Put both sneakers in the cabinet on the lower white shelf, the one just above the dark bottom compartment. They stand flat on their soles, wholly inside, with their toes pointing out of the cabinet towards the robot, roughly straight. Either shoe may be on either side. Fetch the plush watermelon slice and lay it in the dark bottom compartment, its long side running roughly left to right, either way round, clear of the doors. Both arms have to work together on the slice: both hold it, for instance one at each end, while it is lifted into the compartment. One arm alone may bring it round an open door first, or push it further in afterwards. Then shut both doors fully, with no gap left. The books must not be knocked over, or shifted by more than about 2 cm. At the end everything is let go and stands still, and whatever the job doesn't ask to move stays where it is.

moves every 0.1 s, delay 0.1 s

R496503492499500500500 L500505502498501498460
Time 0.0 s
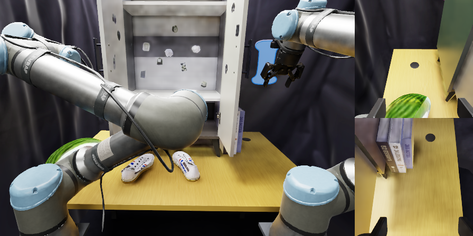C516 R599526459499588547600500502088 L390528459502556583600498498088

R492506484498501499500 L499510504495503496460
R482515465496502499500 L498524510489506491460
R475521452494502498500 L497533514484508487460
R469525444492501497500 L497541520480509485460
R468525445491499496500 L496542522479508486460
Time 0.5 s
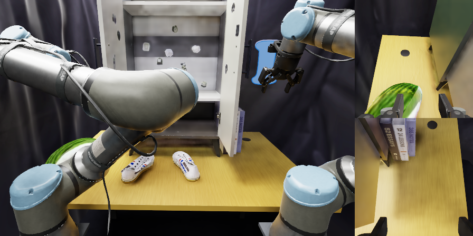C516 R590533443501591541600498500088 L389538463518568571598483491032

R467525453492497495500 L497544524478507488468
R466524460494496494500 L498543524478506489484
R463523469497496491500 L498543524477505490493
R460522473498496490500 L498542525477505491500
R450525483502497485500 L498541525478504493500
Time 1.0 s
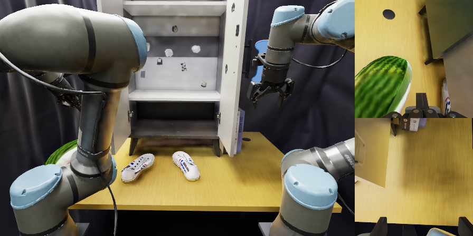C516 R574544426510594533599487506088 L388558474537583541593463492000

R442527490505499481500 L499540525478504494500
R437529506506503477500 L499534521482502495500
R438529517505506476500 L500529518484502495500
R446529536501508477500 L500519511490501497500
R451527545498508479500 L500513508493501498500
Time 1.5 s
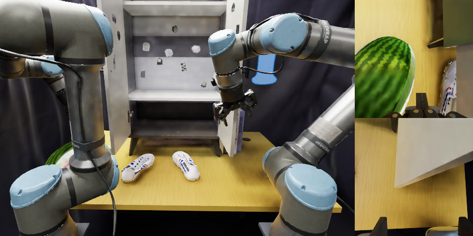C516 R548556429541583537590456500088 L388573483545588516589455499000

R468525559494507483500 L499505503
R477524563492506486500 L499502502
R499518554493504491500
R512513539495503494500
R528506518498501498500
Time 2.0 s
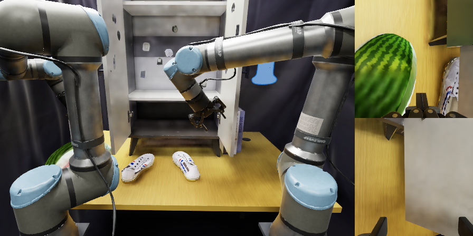C516 R541565453560576525579439498088 L388574484545588513589454500000

R533503508
R532501501
R528500501
R519500501
R513500500
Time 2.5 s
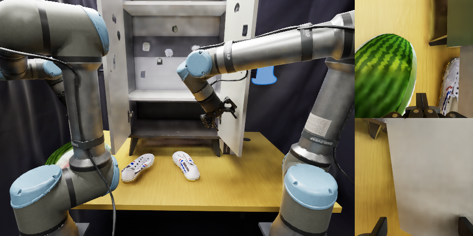C516 R554566455560576524579438498088 L388574484545588513589454500000

R506500501
R503500500
hold
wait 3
R494506502498500502500
R488511504496500504500
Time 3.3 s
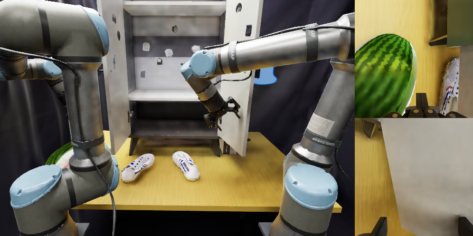C516 R555566455560576524579438498088 L388574484545588513589454500000

R473526508491501509500
R462536512488501513500
R452546515485500516500
R449549516484500518500
R448550516484500519500
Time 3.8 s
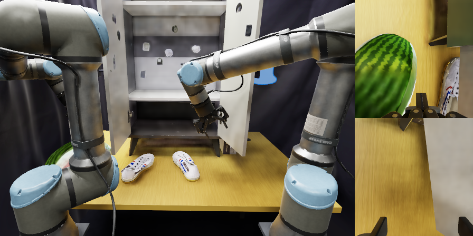C516 R538582460544590508589456508088 L388574484545588513589454500000

R448551516484500520500
R449550516485499520500
R450549515485499520500
R457542513487500518500
R464535511489500516500
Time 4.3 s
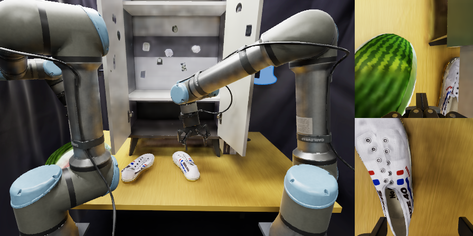C516 R516605466514598486598488515088 L388574484545588513589454500000

R476523508493500511500
R484516506496499507500
R493507503498500503500
R497503502
hold
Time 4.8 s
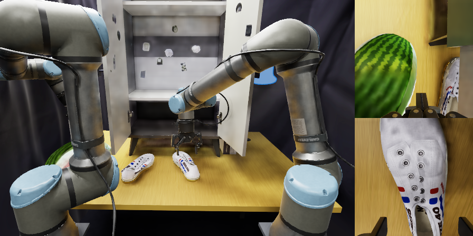C516 R509611468503598479599500516088 L388574484545588513589454500000

hold
hold
R501504499501494500500
R503508497501489500500
R505515494501486500500
R506519493500488500500
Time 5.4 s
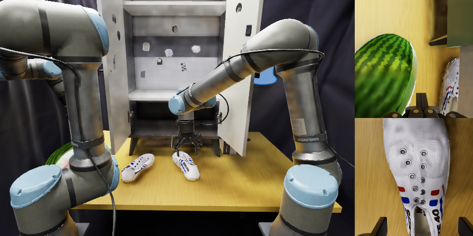C516 R510613468505598480597500526088 L388574484545588513589454500000

R504523493500492500500
R502523494500496500500
R501522495
R502521495
R502516496
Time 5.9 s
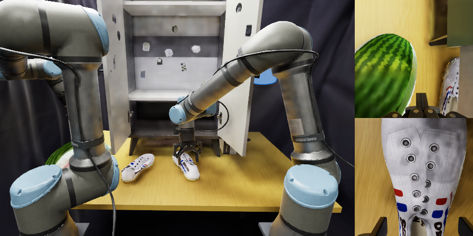C516 R511623465507598481595500532088 L388574484545588513589454500000

R501511497
R500505498500500500460
R500503499500500500460
R500501499500500500460
R500500499500500500460
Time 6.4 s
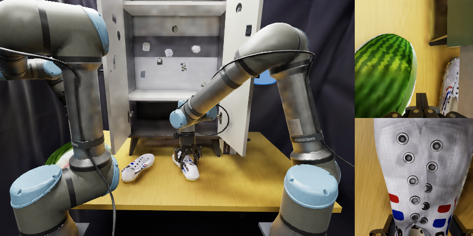C516 R511626465507598481595500532068 L388574484545588513589454500000

R500500499500500500460
R500500499500500500460
R500500499500500500460
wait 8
R500494500
R500487500
R500470500
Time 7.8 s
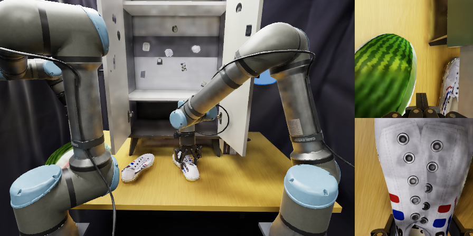C516 R512624464507598481595500532067 L388574484545588513589454500000

R499457501
R495443501503484505490
R492439500505469509490
R490432505508455513490
R492428510509453514490
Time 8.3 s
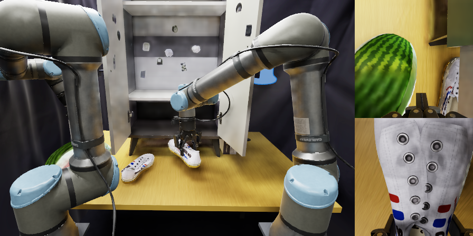C516 R510601464503599487580505559067 L388574484545588513589454500000

R493425517511452515490
R494424519512453514490
R496425523514455512490
R496424524516456511490
R498426525518457507490
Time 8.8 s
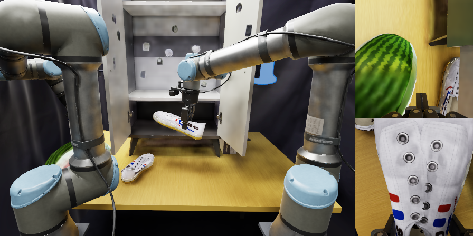C516 R507568473487599503519500598067 L388574484545588513589454500000

R498425525520459505490
R498427529522460500490
R498428533523461498490
R498438545524461493490
R498446554524461491490
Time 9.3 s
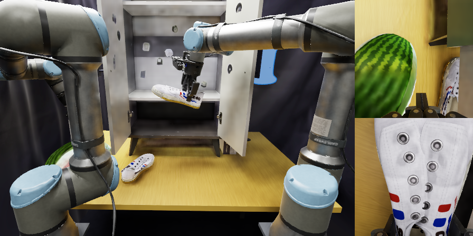C516 R506537486478595524457469585067 L388574484545588513589454500000

R497461567523463487490
R496470572522465484490
R494480576521469481490
R493483576520471479490
R490487576519475477490
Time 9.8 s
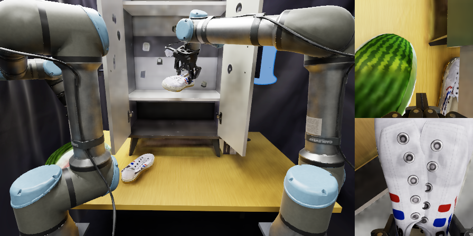C516 R504524518484588544414465537067 L388574484545588513589454500000

R489488576518476476490
R488492573517479476490
R489495571517479476490
R493510549511488485490
R498522530505494493490
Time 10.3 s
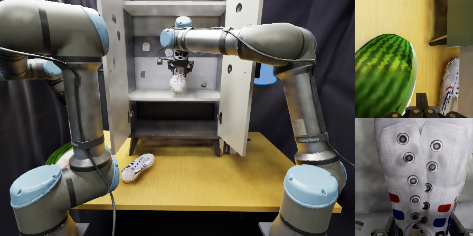C516 R499521546495579561400492503066 L388574484545588513589454500000

R501531514
R500532514
R500529514
R499526514
R500520512
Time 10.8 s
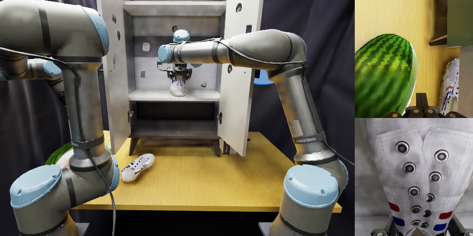C516 R499534555496578563400495500067 L388574484545588513589454500000

R500517511
R501512508
R501509506
R501503503500501500522
R501502502500501500523
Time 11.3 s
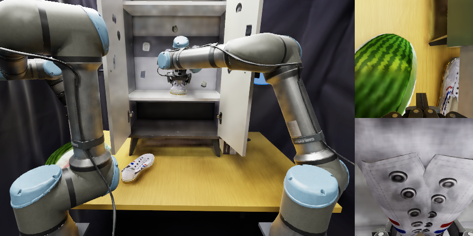C516 R498539558496578563400495500065 L388574484545588513589454500000

R501501501500501500523
R501500501500500500515
hold
hold
hold
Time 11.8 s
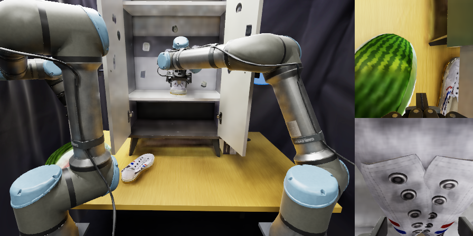C516 R499539558496578562400495501087 L388574484545588513589454500000

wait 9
R499494496
R499488493
R499471483
R500458477
R497457464499494498500
R495466458497489497500
R490490441492476492500
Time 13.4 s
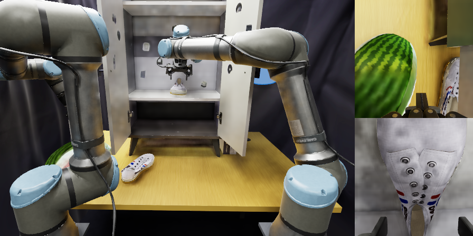C516 R498525547495579561400497495087 L388574484545588513589454500000

R487508431489468490500
R484521422489461487500
R483521423490460488500
R481522424492459488500
R480523425493458489500
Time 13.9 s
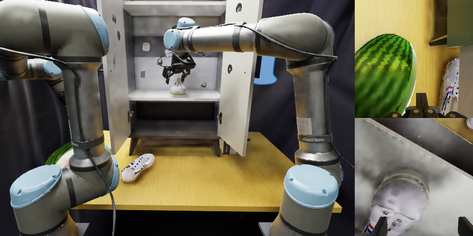C516 R491532515481590540419509442087 L388574484545588513589454500000

R477529428494457491500
R475533430494456492500
R471543439493455493500
R469549446493454493500
R468558456492452493500
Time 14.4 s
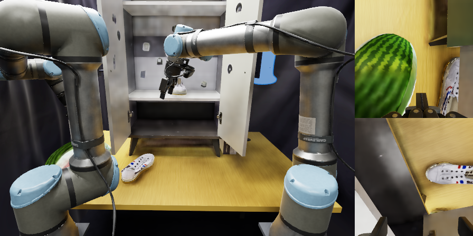C516 R479548486474595514476508403087 L388574484545588513589454500000

R467562459493452493500
R468566464494452494500
R469567466495452495500
R471569471495451497500
R471570474495450498500
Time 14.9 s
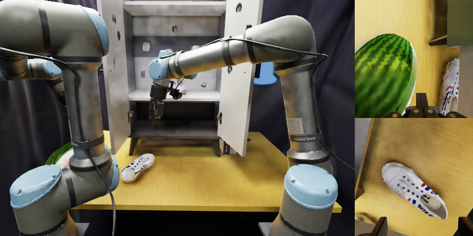C516 R465577470483598487550498413087 L388574484545588513589454500000

R471570481494450502500
R471571486493450504500
R475563493492458507500
R478555496492465508500
R485537499494477506500
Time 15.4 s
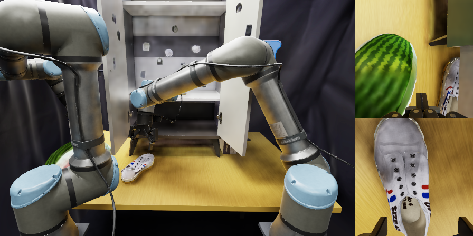C516 R453606464491594468594497467087 L388574484545588513589454500000

R490525500496484504500
R496510500498494502500
R498504500
hold
hold
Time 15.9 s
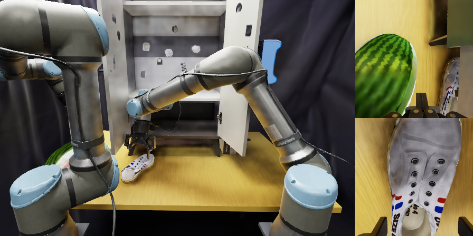C516 R450612464492593463598500480087 L388574484545588513589454500000

hold
R499502496502503501500
R497504493503505501500
R494508485507512503500
R491510480509516505500
R492514481508514505500
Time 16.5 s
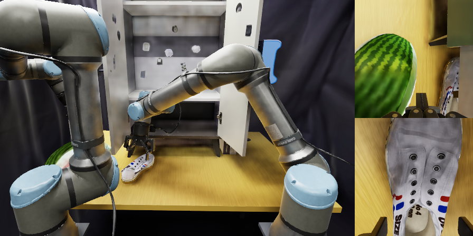C516 R449615460485595471594505468087 L388574484545588513589454500000

R493516487505507503500
R495518493
R496521493
R497520494
R497519494
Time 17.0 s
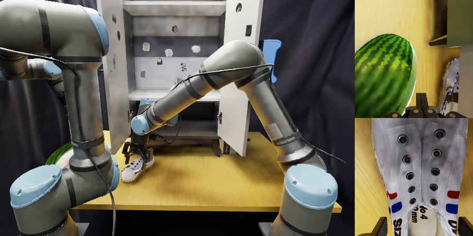C516 R446623456481595477592509462087 L388574484545588513589454500000

R498514495
R498510497
R499505498500500499460
R500502499500500499460
R500500499500500500460
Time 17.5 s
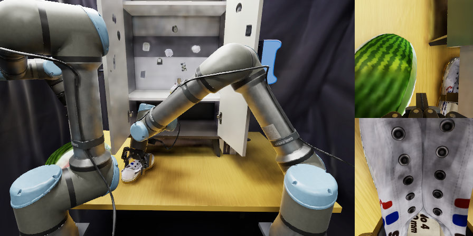C516 R446627455482595477592508462078 L388574484545588513589454500000

R500500499500500500460
R500500499500500500460
R500500499500500500460
hold
hold
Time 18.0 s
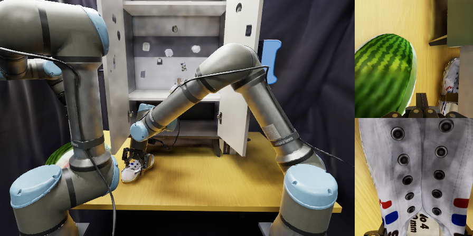C516 R446627455481595477592509462077 L388574484545588513589454500000

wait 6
R500493500
R500487500
R500470501
R499457501
R511443503499510498490
R523439504499520496490
R533434510499530495490
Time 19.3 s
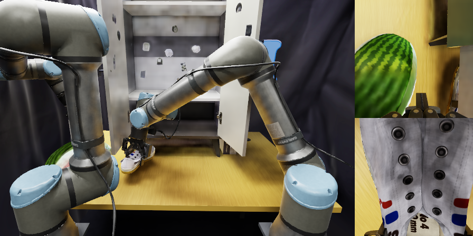C516 R449608455481596477588506452076 L388574484545588513589454500000

R535434514499532496490
R534434521500535497490
R533435524500535498490
R532435527501536499490
R532434529501536500490
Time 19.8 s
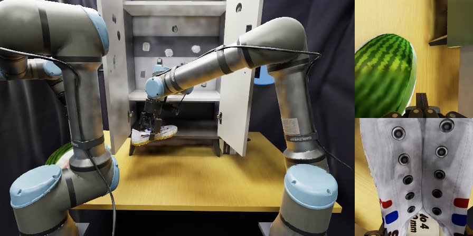C516 R464579463477597488552502415076 L388574484545588513589454500000

R533434530502537501490
R533435531503537502490
R534436530503536504490
R534436530504536505490
R535436531504535507490
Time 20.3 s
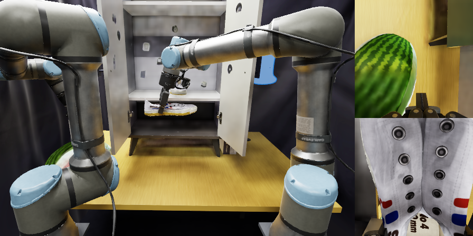C516 R478554475472596504503505400076 L388574484545588513589454500000

R536437532505534507490
R537439535505533508490
R538441537506533507490
R538447545507533507490
R539453550508532506490
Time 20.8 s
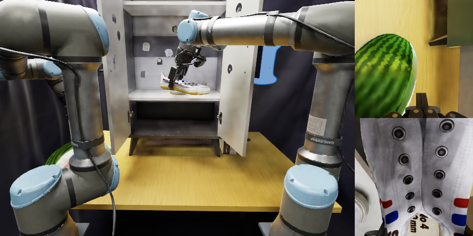C516 R496524491471591530447511416076 L388574484545588513589454500000

R539465558508531504490
R538474562508531502490
R537487567507532501490
R537494569507532501490
R535504571507531502490
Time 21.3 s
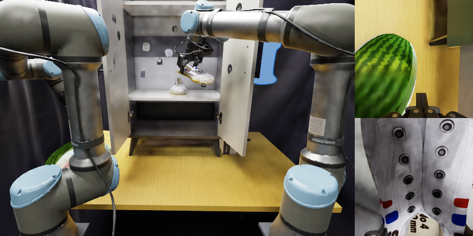C516 R513514519488585551413516453076 L388574484545588513589454500000

R532508571508530503490
R529517571508529505490
R526521570508528507490
R519528557506521507490
R513530543504515506490
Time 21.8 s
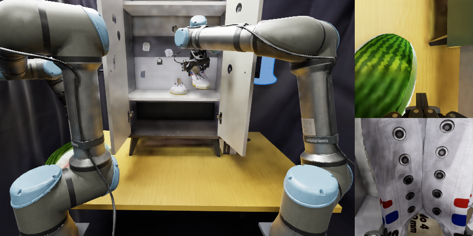C516 R525521549506578562401511496076 L388574484545588513589454500000

R507532525502507503490
R505534517500503501490
R503531512
R503528513
R502523511
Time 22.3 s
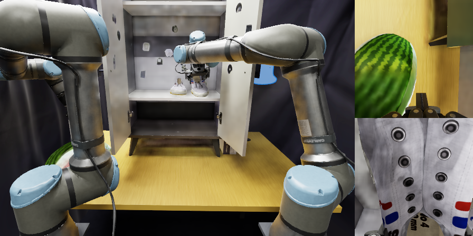C516 R527534557508578563400509502076 L388574484545588513589454500000

R502520510
R502513507
R502510505
R501505503500500500514
R501503502500500500512
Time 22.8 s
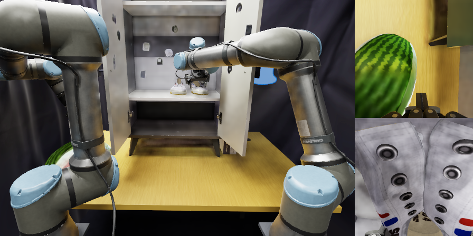C516 R528540560508578562400509501075 L388574484545588513589454500000

R501502501500500500512
R501501501500500500507
hold
hold
hold
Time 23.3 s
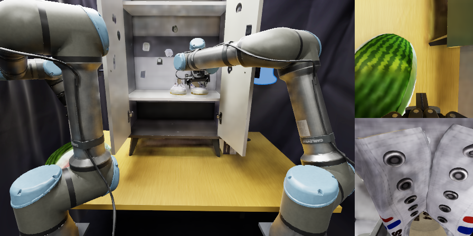C516 R528540560508578562400509501087 L388574484545588513589454500000

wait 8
R500494497 L501504506
R500488493 L501508513
R500472484 L503518530
R498460477 L503524543
R497458467500502502460 L505532544
R496465461500504503460 L505534536
R494487445499510509460 L505537522
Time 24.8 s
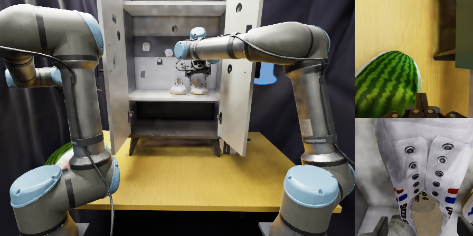C516 R527526550508578562400507504067 L389585500545588513589454500000

R492507434497514513460 L505538514
R491521425497518517473 L501532501
R491522425497518516480 L498525494
R493524425498518516500 L491512484
R495525426498518516500 L487506479
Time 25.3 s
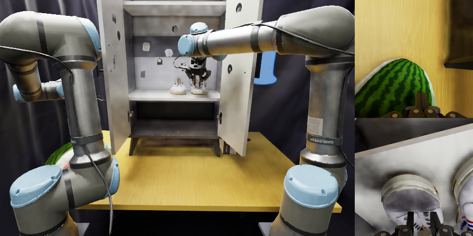C516 R524531522505581558404488526024 L390598501545588513589454500000

R498529428498518517500 L485500473499500501500
R499531430498518517500 L486500472
R502536431497518518500 L490500464498501500500
R504538432496519519500 L493500457497502500500
R508540434493519522500 L496499451496502500500
